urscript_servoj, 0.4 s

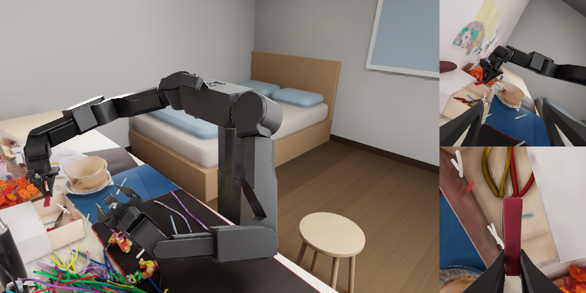R joints -66 47 72 -60 -66 55 70, 506 -343 114, 4 11 -99, 92 -39 -1, 16. L joints 28 -24 -34 85 90 -45 -35, 422 24 244, 11 -97 22, -87 1 50, 69. Camera 684 778 730, -61 -67 -41, -74 67 0
servoj([-1.1565, 0.8188, 1.2609, -1.0445, -1.1451, 0.9642, 1.2211]) # right
rq_move(215) # right
servoj([0.4889, -0.4189, -0.5912, 1.4782, 1.5745, -0.7890, -0.6140]) # left
rq_move(79) # left

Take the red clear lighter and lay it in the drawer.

servoj([-1.1623, 0.7925, 1.2752, -1.0039, -1.1069, 0.9604, 1.2304]) # right
rq_move(255) # right
rq_move(77) # left
